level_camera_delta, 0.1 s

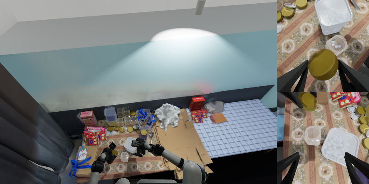R -61 1118 420, -72 68 11, 7 -8 99, 88. L -229 1132 386, 40 80 45, 75 0 -67, 57. Camera 1283, -2 73 68, 100 3 0

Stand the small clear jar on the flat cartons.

R490523465503525528501 L500500500500500500488
